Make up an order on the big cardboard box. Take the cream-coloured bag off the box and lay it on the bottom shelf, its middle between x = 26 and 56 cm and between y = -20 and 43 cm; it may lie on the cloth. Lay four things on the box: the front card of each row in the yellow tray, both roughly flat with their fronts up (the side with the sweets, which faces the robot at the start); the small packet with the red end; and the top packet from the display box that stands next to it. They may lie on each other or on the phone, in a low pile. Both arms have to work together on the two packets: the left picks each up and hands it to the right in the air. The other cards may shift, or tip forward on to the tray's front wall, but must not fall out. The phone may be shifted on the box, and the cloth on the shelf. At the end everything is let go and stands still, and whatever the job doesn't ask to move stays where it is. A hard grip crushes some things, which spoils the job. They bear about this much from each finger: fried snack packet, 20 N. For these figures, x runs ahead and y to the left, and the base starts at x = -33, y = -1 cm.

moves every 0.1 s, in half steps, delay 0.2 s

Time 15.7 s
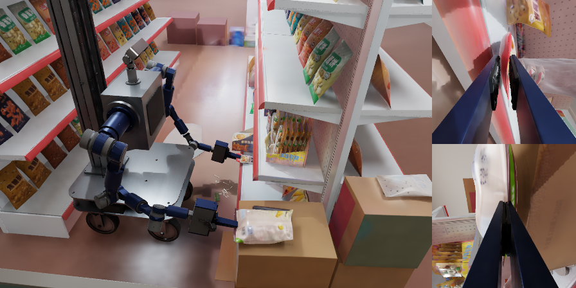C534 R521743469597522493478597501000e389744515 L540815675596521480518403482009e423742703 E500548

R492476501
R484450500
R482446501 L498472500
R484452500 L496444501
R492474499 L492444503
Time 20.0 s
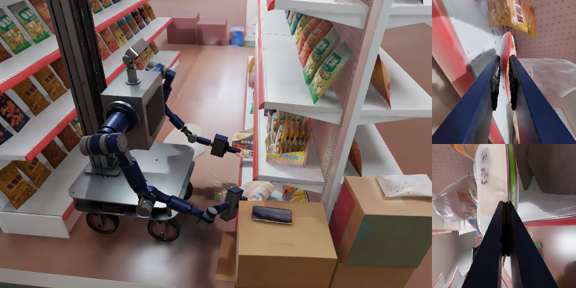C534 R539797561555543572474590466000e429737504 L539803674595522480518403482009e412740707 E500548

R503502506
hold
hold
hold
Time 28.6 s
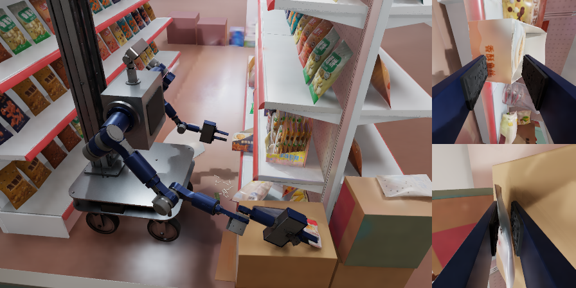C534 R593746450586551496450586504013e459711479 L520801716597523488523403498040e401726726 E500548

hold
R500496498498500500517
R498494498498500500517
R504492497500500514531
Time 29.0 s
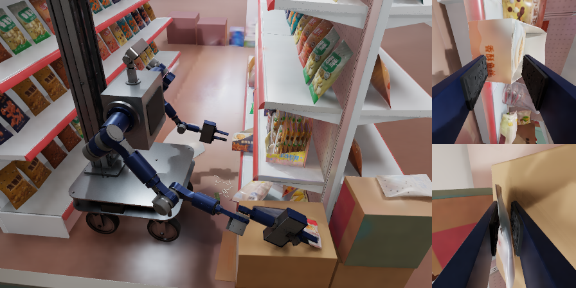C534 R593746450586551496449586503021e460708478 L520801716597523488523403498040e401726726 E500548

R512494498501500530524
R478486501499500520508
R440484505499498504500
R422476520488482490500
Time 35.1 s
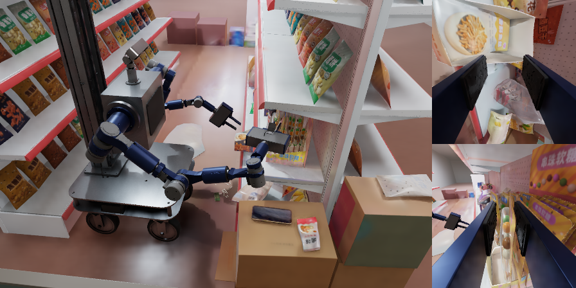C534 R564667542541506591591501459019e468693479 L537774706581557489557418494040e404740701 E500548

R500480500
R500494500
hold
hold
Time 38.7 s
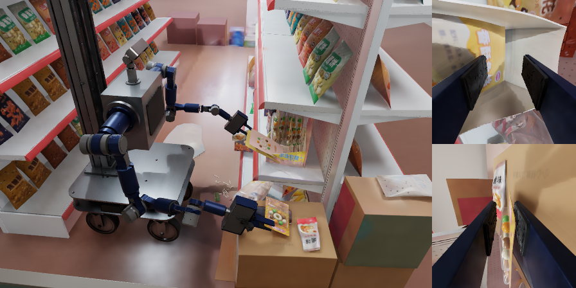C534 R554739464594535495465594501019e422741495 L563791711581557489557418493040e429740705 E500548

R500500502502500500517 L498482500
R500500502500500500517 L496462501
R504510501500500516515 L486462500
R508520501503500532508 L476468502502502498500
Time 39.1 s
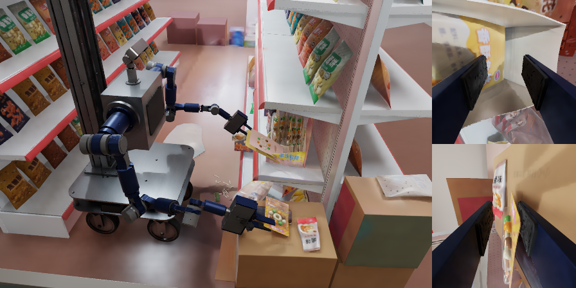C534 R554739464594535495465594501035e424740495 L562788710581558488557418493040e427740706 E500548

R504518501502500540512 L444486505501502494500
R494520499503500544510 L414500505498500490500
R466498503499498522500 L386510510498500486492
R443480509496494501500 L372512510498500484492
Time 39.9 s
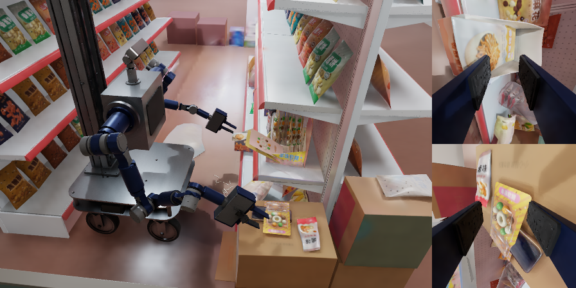C534 R544733471586551503450585484052e427738490 L527785713589544488543410494031e392730714 E500548

R453410550464454465500 L476502502
R453410550464454465500 L492502499
R454410554464454465500
R453412552464454465500
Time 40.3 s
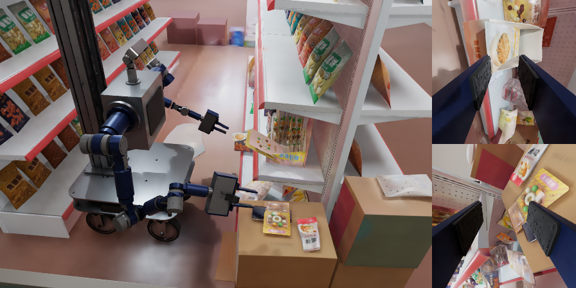C534 R534713482592531523485584448052e416741477 L520786714590542488542409495031e385722720 E500548

R462416556467456467500
R471422561469460468500
R482430569469464470500
R493436574471468472500
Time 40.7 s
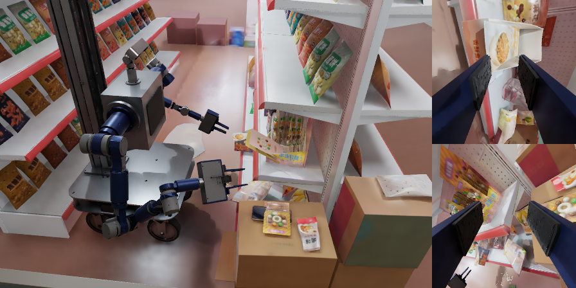C534 R526696494587517547525567430052e414737464 L520786714590542488542409495031e385722720 E500548

R510442590476472473500
R522446604476474473500
R540456615478480475500
R553464623482486476500
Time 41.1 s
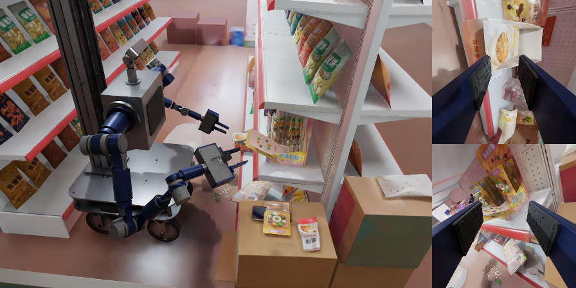C534 R527683513578512562552544427052e425732462 L520786714590542488542409494031e385722720 E500548

R556468627483486478495
R556468627484486478495
R558466629484486478495
R558468629484488478500
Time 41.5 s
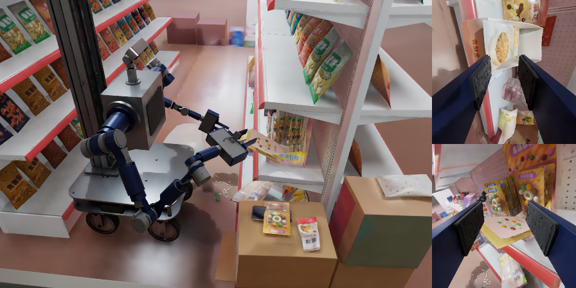C534 R539677538572508569565524428048e440727473 L520786714590542487542409494031e385722720 E500548

R551470618485488480500
R545474608487488482500
R534478578490492487500
R522486553495494493500
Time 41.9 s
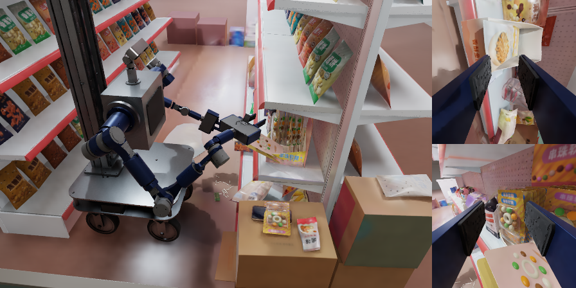C534 R551672563567506574574505433046e452720486 L520786714590542487542409494031e385722720 E500548

R510494527497498494500
R503498508
hold
hold
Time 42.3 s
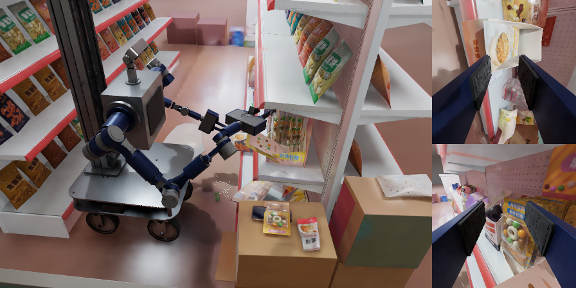C534 R554670570566505575575500434046e457715491 L520786714590542488542409495031e387722722 E500548

hold
R511500508500484502500 L507522503498500484500
R526500514500470502500 L511540506495500470500
R535494515502464502500 L513554508495502464500
R537494515502462502500 L525550504496502460500
R534494509502478502500 L532530497498502472500
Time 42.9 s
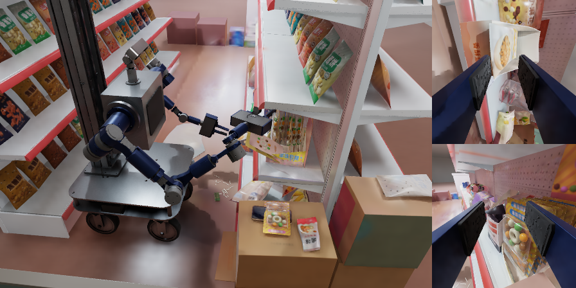C534 R559671572551506586586500449046e461708491 L521794716596525487525403498031e397721729 E500548

R531494505500492500500 L533512493498502484500
R533502503 L534506495499500492500
R533502501 L536502497
R520512501 L534502495
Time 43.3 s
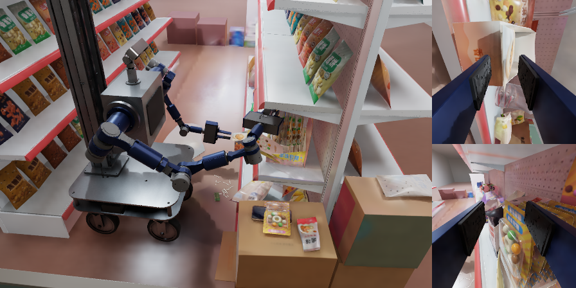C534 R566671573542507590591500458046e468696494 L528799716598512487512401499031e412729726 E500548

R510524500 L532502497
R504530501 L520500497
R500532500 L506500497
R498520500
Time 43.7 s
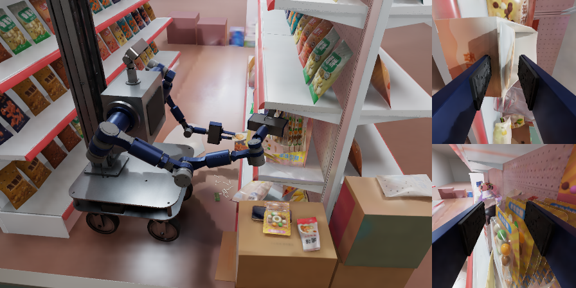C534 R569674573542506591591500458046e470693496 L534799715599511487511401499031e416731724 E500548

R500506500
hold
hold
hold
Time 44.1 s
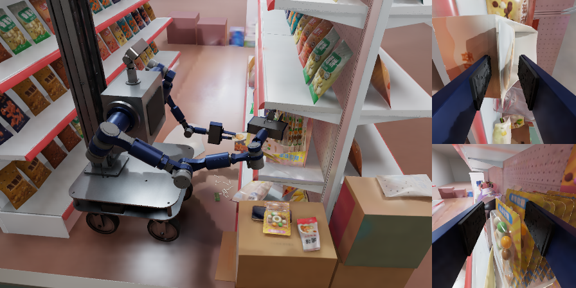C534 R569677573542506591591500458046e469695496 L534799715598511487511401499031e417731724 E500548

R490502502502500500495 L500500502500500500495
R480502501502500502495 L500500500500500500495
R480504501500500502492 L500500500500500500492
R484502502500500500492 L500500500500500500492
R492502501500500500492 L500500500500500500492
R498502498500500500492 L500500500500500500492
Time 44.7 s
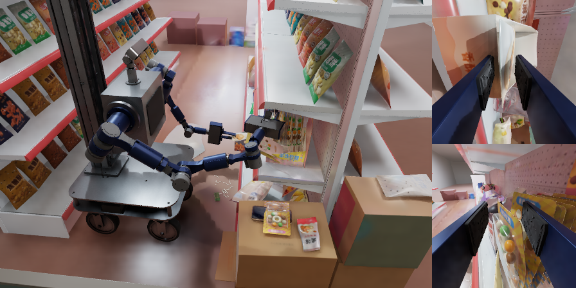C534 R565676575541504591591501459036e467698496 L534799715598511487511401499021e417731724 E500548

R500502498500500500492 L500500500500500500492
R500502500500500500492 L500500500500500500493
R500500500500500500492 L500480500
R500500500500500500492 L500462500
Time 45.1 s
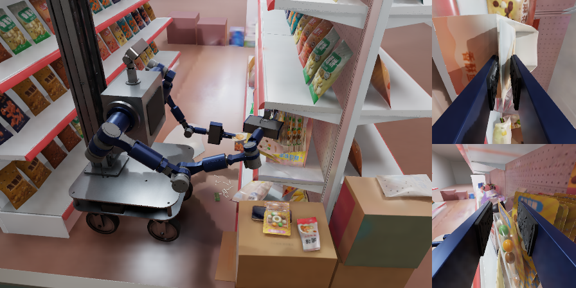C534 R565676574541504591591501459025e467699496 L534799714598511486511401499011e415730725 E500548

R500482500500500500492 L498448502
R500462500500500500492 L498440502
R500442500500500500492 L498450502
R500428500500500498495 L496464501
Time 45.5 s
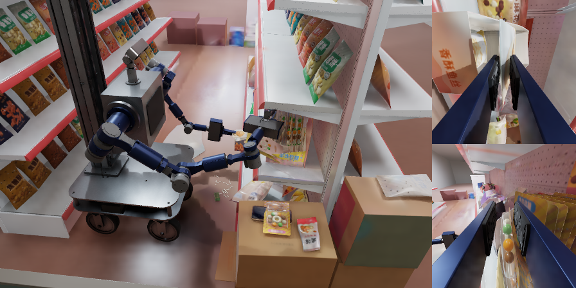C534 R565674575541505591591502458019e468697496 L534788714598511486511401499011e410727728 E500548

R500440500500500498506 L498482500
R500456500
R500478500
R500494500
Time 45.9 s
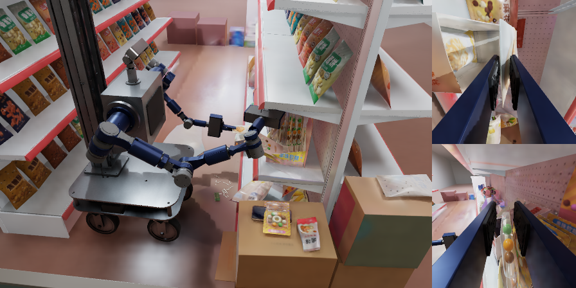C534 R565662574541505591591501459019e470692495 L534784714598511486511401500011e406724730 E500548

hold
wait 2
R476500504503500508500 L484498502
R451500508506500513500 L470496503
R423504510509502521500 L450496506
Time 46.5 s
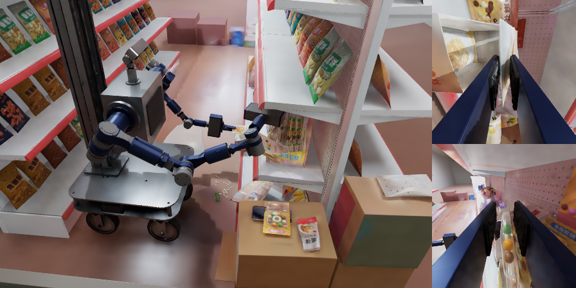C534 R563659575542504591591503458019e469694495 L532783714598511486511401500011e404723730 E500548

R403508511512502526500 L438492507
R394512484516508536500 L432490504
R394516457519516546500 L432488502500502500500
R397522437519522548500 L446480488500512500500
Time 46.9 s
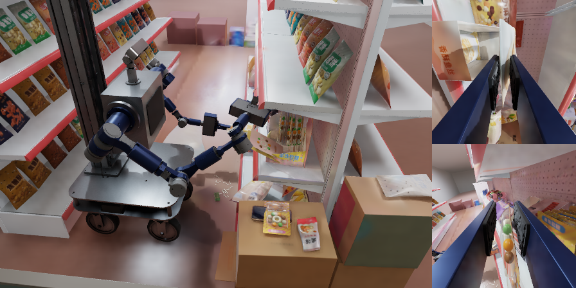C534 R543660575542505590586528458019e462707491 L521781716598511486511401499011e397719732 E500548

R397522425522524551500 L457470472500518500500
R418530411523526545500 L472454448500530498500
R437538404520526539500 L479444430500542498500
R466550394517528534500 L486438421500546498500
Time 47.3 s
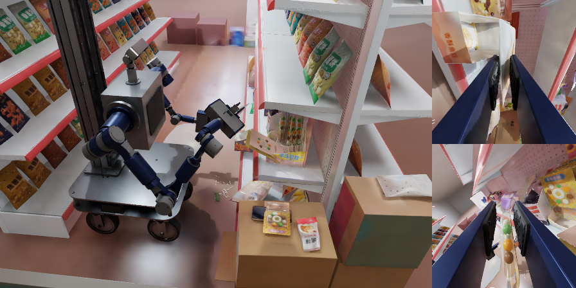C534 R523663560555507583562563453019e450720482 L511775710596510474510401499011e394710738 E500548

R489556386514530526500 L486440421500544498500
R504564380513532522500 L488444419500540498500
R510564377513532518500 L489450417500538498500
R514566377513534518500 L493456414498532498500
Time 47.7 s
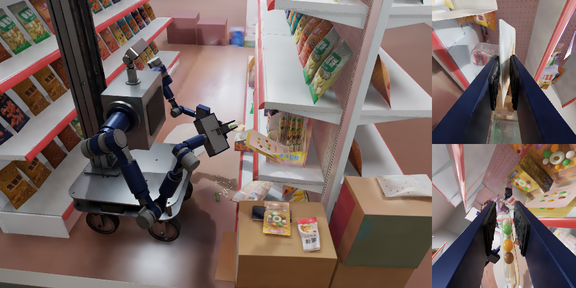C534 R519674536570512570536580451019e436730474 L509761694583508445508400496011e402698748 E500548

R514566377515534518500 L495462412498528498500
R514566377515532518500 L498468409500522498500
R514566377513532520500 L500472409500518498500
R513566375513532520500 L504478406498514498500
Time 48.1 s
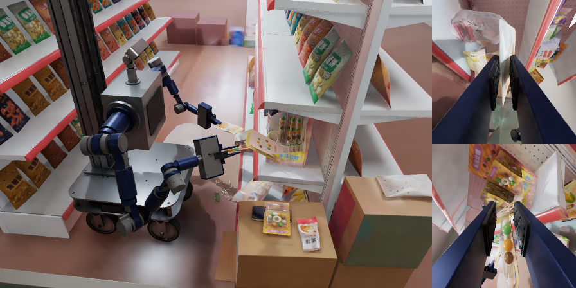C534 R522688509584515552513588454019e422737470 L508753675570507429506400496011e411695751 E500548

R511564375513532518500 L508484404498510498500
R512566377513534518500 L509484401497506496500
R514566377515534518500 L509484401497506496500
R526566391517532516500 L511482401498506498500
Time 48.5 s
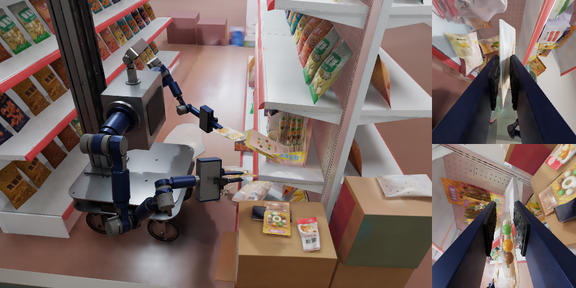C534 R525701483591523533490592463019e414740470 L509750654564505423504400497011e415701749 E500548

R536566404516534512500 L511482401498506498500
R561570434521534507500 L510482403498506498500
R583574457525536502500 L510484403
R590570480524532498500 L511482401498504498500
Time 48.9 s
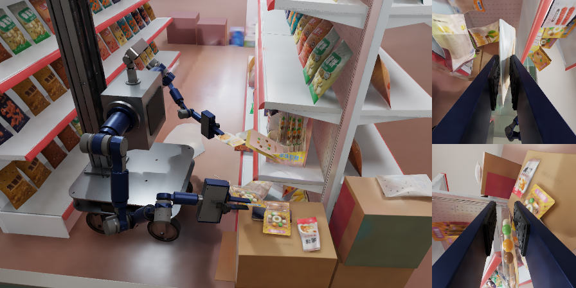C534 R533716461595529512473594479019e413741476 L510747633560505420504400497010e417714741 E500548

R590562492522528497500 L509482399496506499500
R565554500514518498500 L510482405497506496500
R541546506508510497500 L510484409498506498500
R525540504504504497500 L509488424
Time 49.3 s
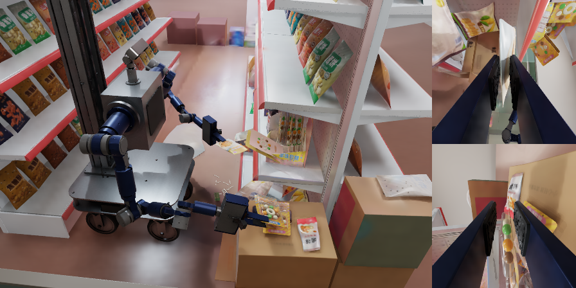C534 R550730459596528497472596499019e419742490 L512744612557503418502400498010e419728728 E500548

R517538507 L506488436498504498500
R509522505 L503492455
R502508502 L503494469
L502496484
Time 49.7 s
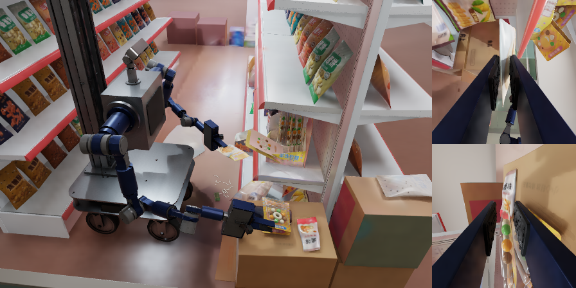C534 R554736459596526495474596501019e420742494 L513743599554502416502400499010e421736717 E500548

L501498496
hold
hold
hold
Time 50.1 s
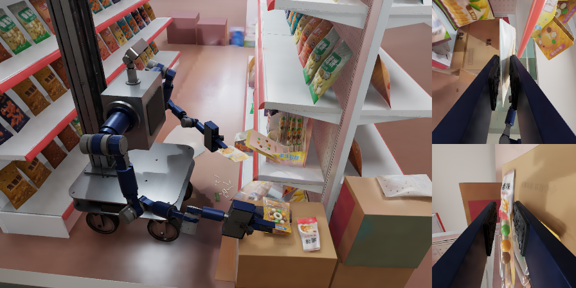C534 R554736459596526495474596501019e420742494 L513742597554501416502400499010e421738715 E500548

hold
R502500500500502500517
R502498502500502502517
R506500501503502518512
R508500499503500532506
R512494498501500546513
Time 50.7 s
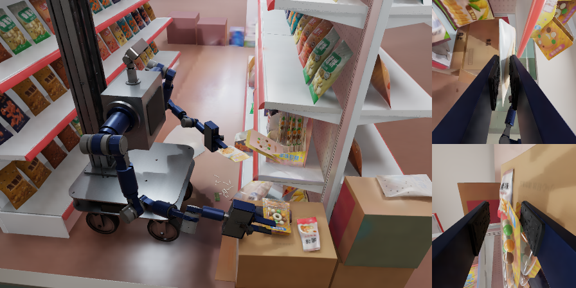C534 R554738460594533495467595502039e425740494 L513742597554501416502400500010e421738715 E500548

R514496498501500559511
R481486497502502536500
R448484504500502512500
R429496525499500494500
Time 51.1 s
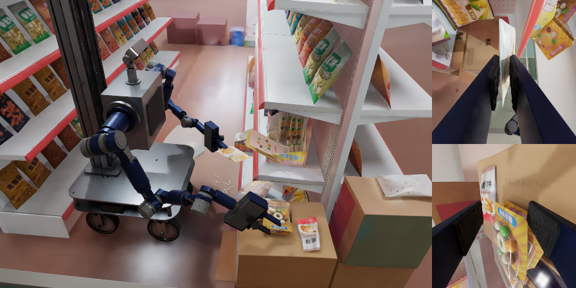C534 R555735461580560496440580503052e438733494 L513742597555501416502400500010e421738714 E500548

R424500546499498482500
R414506576502496473500
R405506593501494465500
R400508600501494464500
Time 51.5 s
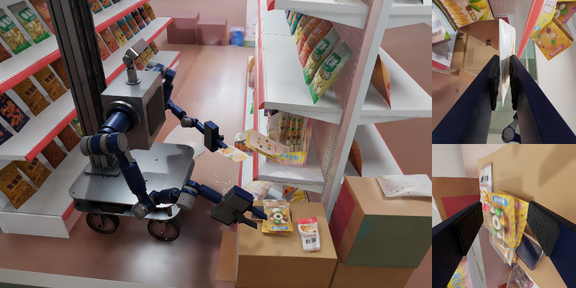C534 R539734470586551497449586501052e423739500 L513742597555501416502400500010e420738715 E500548

R399508598501494465500e296506581
R408508603503492467500
R419508605503490469500
R438508612504482475500
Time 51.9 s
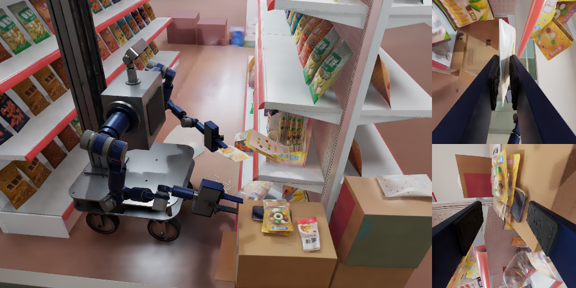C534 R520734491597526502474597499052e386743511 L513742597555501416502400500010e421738715 E500548

R453510620505476481500
R475508627504470485500
R490510633504464489500
R503504637503460491500
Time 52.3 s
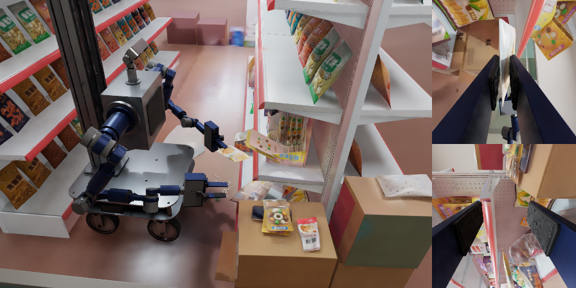C534 R509736517598510519490600499052e366740500 L513742597554501416502400500010e421738715 E500548

R509504640503458491500
R511502628503462491495
R511506614501466496495e572514493
R509498584503476495500
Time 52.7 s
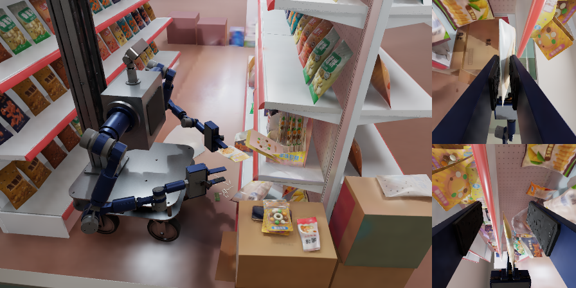C534 R510738545588504547497600498049e375742482 L513742597554501416502400500010e421738715 E500548

R506496556503484495500
R504498528502492500500
R501498508
hold
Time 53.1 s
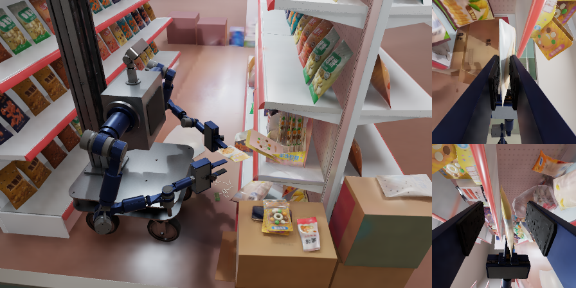C534 R512737559581501559499600501048e383743483 L513742597554501416502400500010e421738715 E500548

hold
hold
R520500513
R539500529
R550498535
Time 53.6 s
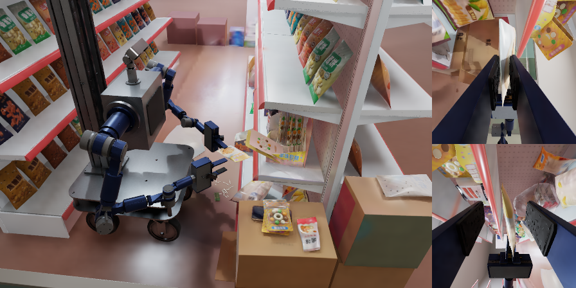C534 R513738559581502559499600499048e386744484 L513742597554501416502400500010e421738715 E500548

R554498538e550506547
R550498537e544504550
R546496534
R539496528
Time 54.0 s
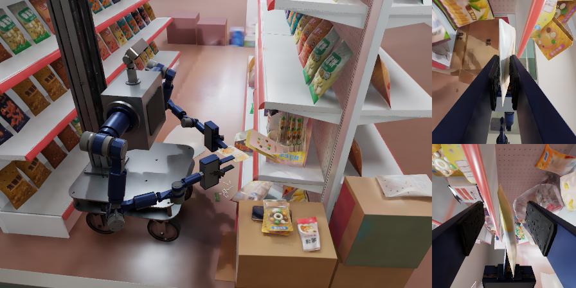C534 R523738567581502559499600500048e396745490 L513742597554501416502400500010e421738715 E500548

R534498525
R521498515502500498495
R509498507502500498495
R503500504502500500492
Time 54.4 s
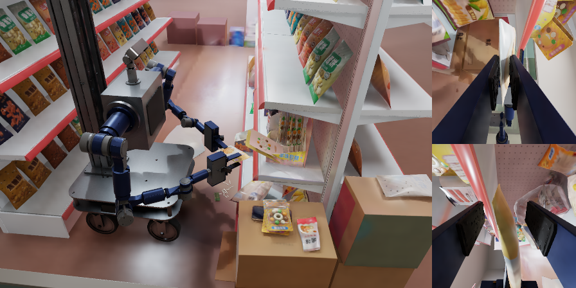C534 R530738572581501559500600499045e402745496 L513742597554501416502400500010e421738715 E500548

R502500500500500500492
R500500500500500500492e505500491
R500500500500500500492
R500500500500500500492
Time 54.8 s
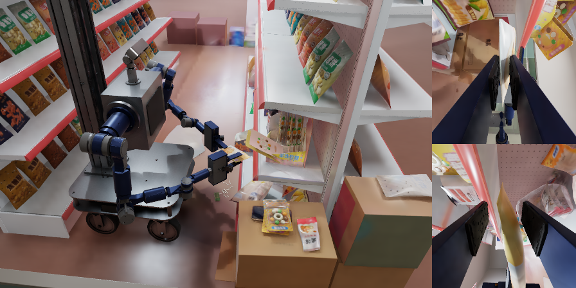C534 R530737572581500559500600500035e402745498 L513742597554501416502400500010e421738715 E500548

R502500500500500500492
R500500500500500500492
R500500500500500500492
R500500500500500500492
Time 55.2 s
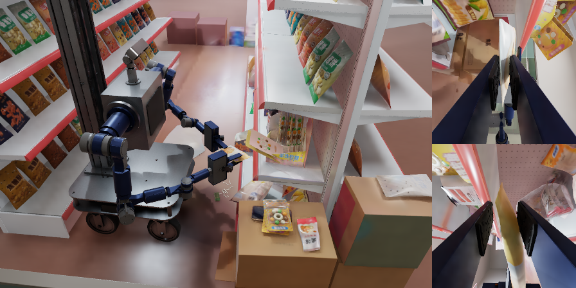C534 R530737573581500559500600500025e402744498 L513742597554501416502400500010e421738715 E500548

R500500500500500500492
R500500500500500500492
R500500500500500500493
R500500500500500500495
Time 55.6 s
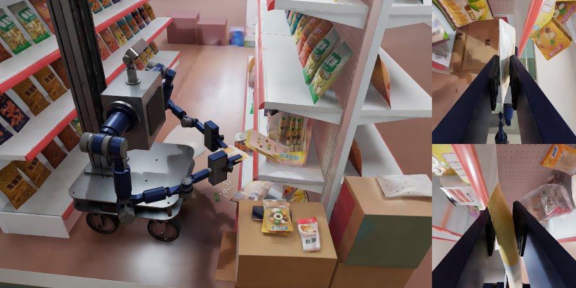C534 R530738572581500559500600500015e402744497 L513741597555501416502400500010e421738715 E500548

hold
hold
hold
L498500502500500500530
L496500503500500500530
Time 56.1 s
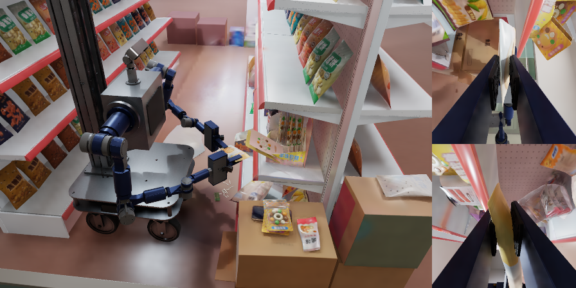C534 R530738572581500559500600500012e402744497 L513741597555501416501400500010e421737715 E500548

R485498478 L487500520500500500512
R471494456500504502500 L477500538
R450494425498508502500 L464502554
R435490403496508501500 L455502565
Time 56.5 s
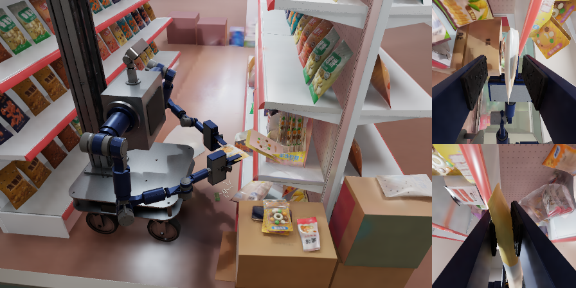C534 R528735568582500557499600501012e399744491 L511741601554501416501400500040e419734719 E500548

R425492390496508503500 L462504554
R421490383496510503500 L473504538
R421490380496510503500e397462423 L487502518
R425490382498510502500e393456445 L495502505
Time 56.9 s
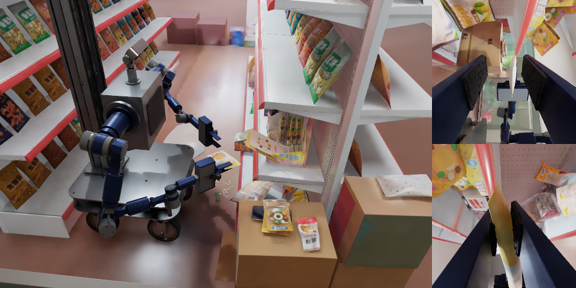C534 R513732546585501552499600499012e384740474 L503742612554501416501400500040e415727730 E500548

R445494379499512504500
R465498376501516506500
R493500372498518502500e447480498
R513502371498520502500e471488498
